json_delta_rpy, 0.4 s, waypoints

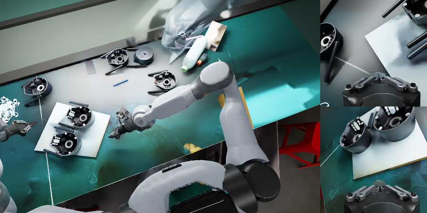R 359 242 54, 4 72 -70, 69 -52 -50, 0. L 575 603 57, 40 -32 -86, -86 -46 -23, 2. Camera 133 27 978, 31 -11 -95, -34 -94 0

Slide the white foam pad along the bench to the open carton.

{"right": {"position": {"x": 6.1, "y": 14.8, "z": -19.4}, "rotation": {"roll": 0.6, "pitch": 0.0, "yaw": 0.5}}, "left": {"position": {"x": 11.3, "y": 2.1, "z": -21.4}, "rotation": {"roll": 2.1, "pitch": 0.5, "yaw": -0.4}, "grip": 0.00}}
